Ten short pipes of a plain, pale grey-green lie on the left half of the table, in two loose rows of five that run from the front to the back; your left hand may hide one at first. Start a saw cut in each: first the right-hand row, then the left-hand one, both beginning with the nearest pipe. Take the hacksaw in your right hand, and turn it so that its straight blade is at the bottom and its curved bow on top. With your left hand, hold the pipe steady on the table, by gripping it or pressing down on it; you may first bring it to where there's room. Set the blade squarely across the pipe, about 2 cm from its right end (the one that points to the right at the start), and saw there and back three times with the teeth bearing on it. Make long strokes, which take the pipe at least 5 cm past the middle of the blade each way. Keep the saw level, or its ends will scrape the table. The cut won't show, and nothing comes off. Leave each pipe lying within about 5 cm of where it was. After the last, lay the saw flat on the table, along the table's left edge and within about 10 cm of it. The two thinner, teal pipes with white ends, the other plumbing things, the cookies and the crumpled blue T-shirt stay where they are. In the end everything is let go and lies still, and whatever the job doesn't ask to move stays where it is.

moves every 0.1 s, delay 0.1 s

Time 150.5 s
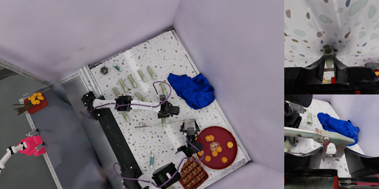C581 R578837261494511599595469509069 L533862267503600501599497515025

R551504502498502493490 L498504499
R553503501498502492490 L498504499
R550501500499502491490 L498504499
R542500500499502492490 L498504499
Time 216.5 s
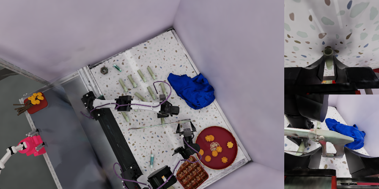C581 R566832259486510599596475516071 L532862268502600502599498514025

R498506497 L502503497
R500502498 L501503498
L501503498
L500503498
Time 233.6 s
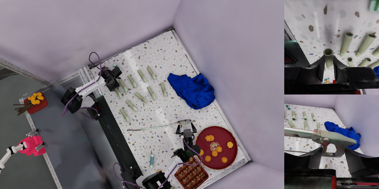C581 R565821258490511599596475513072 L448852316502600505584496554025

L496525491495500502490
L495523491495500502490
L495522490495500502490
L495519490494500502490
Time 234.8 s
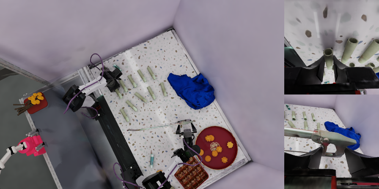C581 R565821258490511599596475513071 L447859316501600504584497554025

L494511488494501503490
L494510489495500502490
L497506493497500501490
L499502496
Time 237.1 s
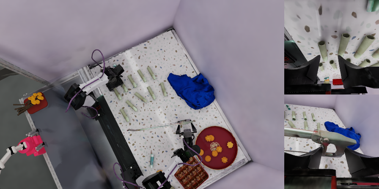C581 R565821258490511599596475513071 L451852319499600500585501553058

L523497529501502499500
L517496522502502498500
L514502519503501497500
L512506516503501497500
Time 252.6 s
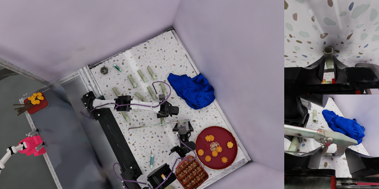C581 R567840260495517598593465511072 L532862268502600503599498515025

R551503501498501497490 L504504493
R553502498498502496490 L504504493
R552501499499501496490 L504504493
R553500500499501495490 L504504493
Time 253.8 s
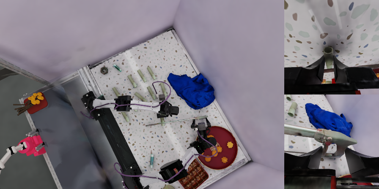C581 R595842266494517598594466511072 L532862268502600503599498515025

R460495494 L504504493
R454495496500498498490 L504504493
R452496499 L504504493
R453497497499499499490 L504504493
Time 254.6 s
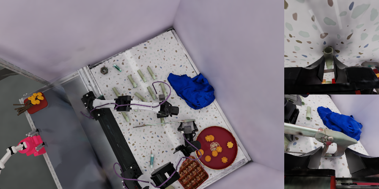C581 R572841260497517598594467508072 L532862268502600503599498515025

R466502497498498500490 L504504493
R479500497 L504501493
R487499496497499502490 L504498493
R489488497496498505490 L504493494
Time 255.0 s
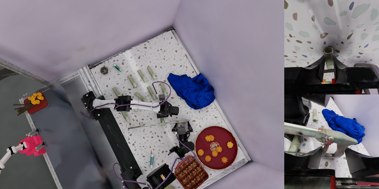C581 R565840259497517598593465509072 L531862268502600503599498515025

R489476497495498506490 L504488494
R490466498497498505490 L504486494
R495457501500498500490 L502485496
R501454504503499497490 L501484499
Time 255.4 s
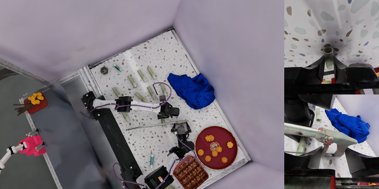C581 R562839258495522597595471511072 L533862266503600502599497515025

R503457505504499496490 L499483503
R503463504503499496490 L499482505
R502466503503499497490 L498482506
R502466503503499497490 L498481506
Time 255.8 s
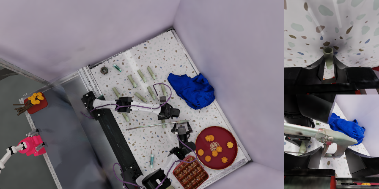C581 R562833258496521598595470511072 L533861264503600501599497515025

R502465504504499496490 L498482507
R502464504504499495490 L498482507
R503463504504499495490 L498482507
R502464504504499495490 L498483507
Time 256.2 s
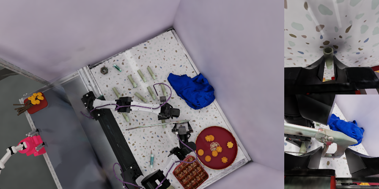C581 R562831258496521598595469511072 L534861264503600501599496515025

R502467504504499496490 L498483507
R502470503504499496490 L498485506
R502473503503499496490 L498488506
R501473503503499496490 L498492505
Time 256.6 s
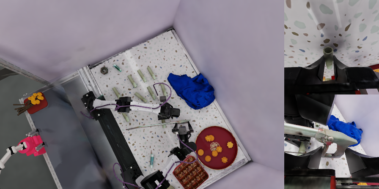C581 R563829259496520598594469511072 L533859265503600501599497515025

R501473503503499496490 L500492504
R501474503504499496490 L502492503
R501481502503499497490 L502492503
R500493501 L502492502
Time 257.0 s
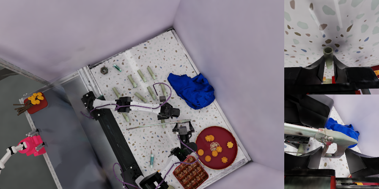C581 R563823259496518598593465510072 L532859265502600501599498515025

R499503500 L502492501
R498507500 L502493500
R498507500 L502494499
R499506500 L501497499
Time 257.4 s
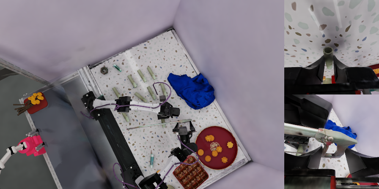C581 R563820260496517598593464510072 L533857265503600501599497515025

R499506500
R499506500
R500506500
R500506500
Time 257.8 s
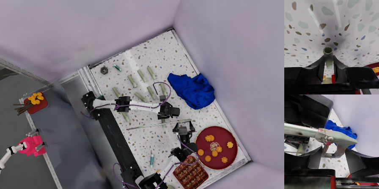C581 R563820260496517598593464510072 L533857265503600501599497515025

R500506500 L506494504500501493490
R500506499 L511486507501501486490
R500506500 L505475514502501485490
R500506500 L503463519502501484490
R500505499 L497465526502499486490
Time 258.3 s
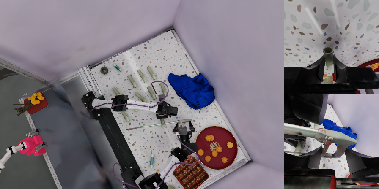C581 R563821260495517598593464510072 L531852267510600501599490513025

R500503499 L488475530502497490490
L477492532502496496490
L473502532502495500490
L472507531501495501490
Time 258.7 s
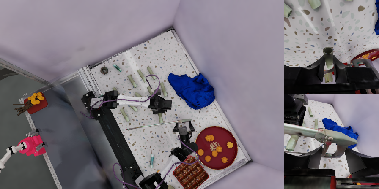C581 R563822260495517598593466511072 L525842275518598501597482516025

L471510530501495502490
L469512529500495503490
L469511528500495503490
L468510527499496503490
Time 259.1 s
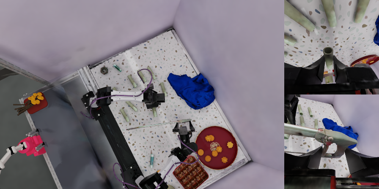C581 R563822260495517598593466511072 L514842284515599502596485522025

L467511527499496503490
L467511526499496503490
L466512526499496503490
L466512525499496503490
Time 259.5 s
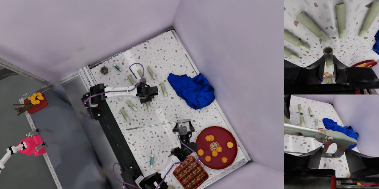C581 R563822260495518598593465511072 L503843294512599503595487528025

L466512525499497504490
L466512524498497504490
L465513524498497505490
L463514524498497505490
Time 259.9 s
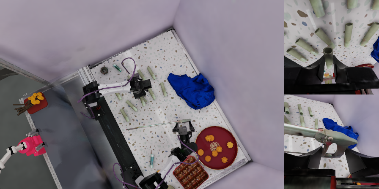C581 R563822260495518598593465511072 L493843302510599503594489533025

L462514524498497505490
L462514523498497505490
L462514523498497506490
L462514522497497506490
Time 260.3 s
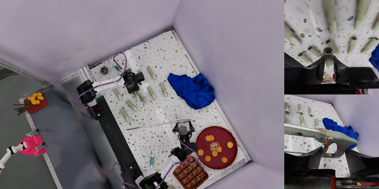C581 R563822260495518598593465511072 L481844311507600503592492539025

L462514522497498506490
L461514522497498506490
L461514522497498506490
L462515522497497506490
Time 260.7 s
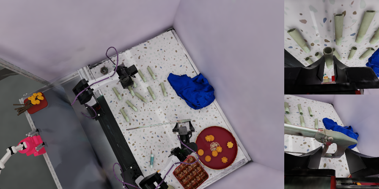C581 R563822260495518598593465511072 L471845320506600503589494545025

L464517522497497506490
L470525518497497505490
L478530514498498504490
L487528507498499503490
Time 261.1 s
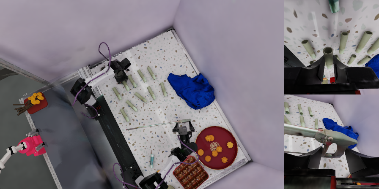C581 R563822260495518598593465511072 L462847328503600502586496550025

L493529503
L497530501
L496531499497500503490
L496531498497500504490
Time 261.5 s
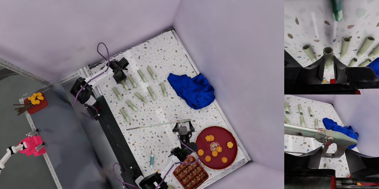C581 R563822260495518598593465511072 L460851330504600503586495550025

L495529498496499504490
L495528497496499504490
L494526496496499504490
L493525494496500505490
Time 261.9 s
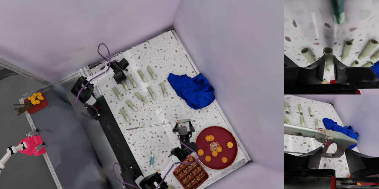C581 R563822260495518598593465511072 L460854330504600503586495550025

L492525493495500505490
L491524493495500506490
L492522493495500505490
L493520494495499505490
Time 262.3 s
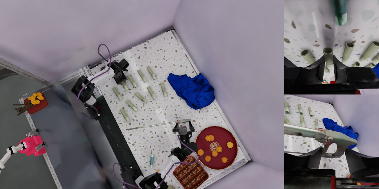C581 R563822260495518598593465511072 L459857330503600503586496550025

L493518494495499505490
L493518494496499505490
L493518494496499505490
L494515495496499504490
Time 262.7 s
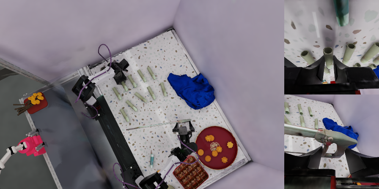C581 R563822260495518598593465511072 L459858329502600501586498550025

L496509497498499503490
L499503500
hold
hold
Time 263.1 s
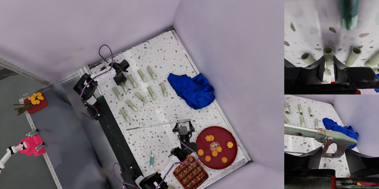C581 R563822260495518598593465511072 L458861328499600499586501550025

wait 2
L499500500500500500534
L499500500500500500534
L499500500500500500531
hold
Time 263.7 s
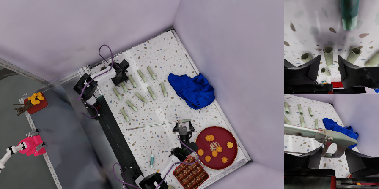C581 R563822260495518598593465511072 L458861328499600499586501551057

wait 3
L497493497499500501500
L494486494497500503500
L496475495497500502500
L500464498499499501500
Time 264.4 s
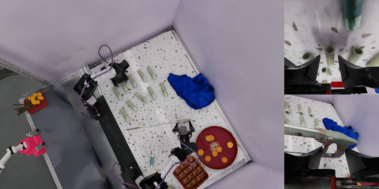C581 R563822260495518598593465511072 L457861327497600497586504551058

L516462510
L527466517503498497500
L534478519502498498500
L535490517
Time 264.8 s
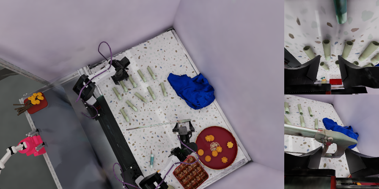C581 R563822260495518598593465511072 L461852331499600499585501552058

L534500513499500501500
L533502513500500500500
L524499509
L520503508
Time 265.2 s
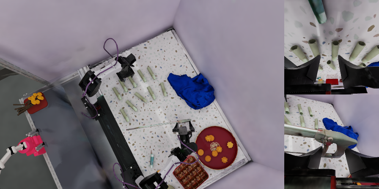C581 R563822260495518598593465511072 L469853336499600499585502553058

L517507506502500498500
L516508505
L515510505502501498500
L512510503
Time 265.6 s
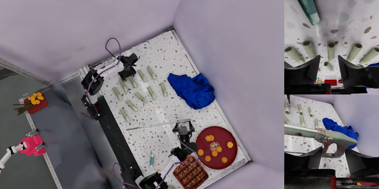C581 R563822260495518598593465511072 L472855338499600499584501554058

L509510502
L507511500
L505512497
L503513496
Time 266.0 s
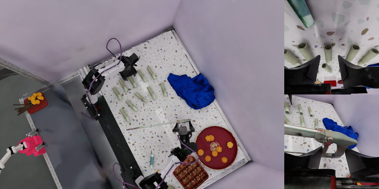C581 R563822260495518598593465511072 L473857339501600500584499554058

L502513495499502501500
L502511495498502502500
L503509495
L503506496
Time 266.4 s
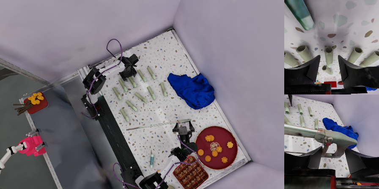C581 R563822260495518598593465511072 L473860338500600499584501554058

L503504496
L504502497
L504502497
L504502497
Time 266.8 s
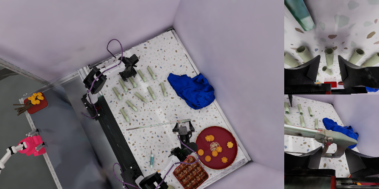C581 R563822260495518598593465511072 L473861338499600499584502554058

L503501498
L502499500
L502498502
L501499502
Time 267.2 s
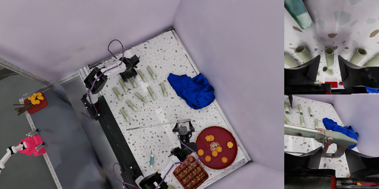C581 R563822260495518598593465511072 L473862337498600498585503553058

L501499502
L501498502
L501499502
L501499502
L501499502
L501498502
L501499502
L501499501
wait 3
L500500500500500499460
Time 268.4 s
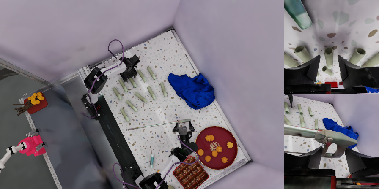C581 R563822260495518598593465511072 L474861337499600498585502553058

L500500500500500499460
L500500500500500500460
L499500499500500500475
L499500499500500500476
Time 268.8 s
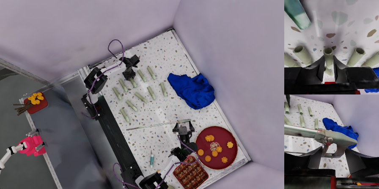C581 R563822260495518598593465511072 L474861337499600499585501553026

L499500499500500500476
L495491496498500502490
L492483492497500504490
L494469491497499503490
L498457492
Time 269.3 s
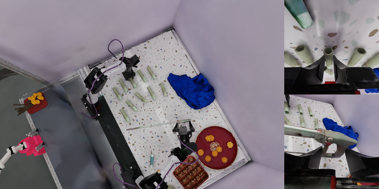C581 R563822260495518598593465511072 L473860337497600497585504553025

L511456488501500498490
L521458481503502495490
L528470470503503495490
L530480465502504495490
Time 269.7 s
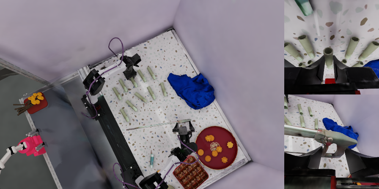C581 R563822260495518598593465511072 L477851335499600499586501550025

L530486464501503496490
L530487466501502495490
L532486467501502494490
L533486467501502494490
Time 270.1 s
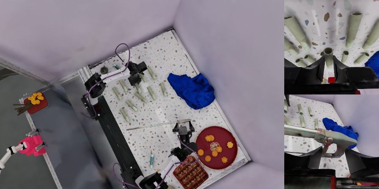C581 R563822260495518598593465511072 L485849324501600500590499544025

L535487467501503494490
L535488466501503494490
L535491466501503495490
L533496465500503496490
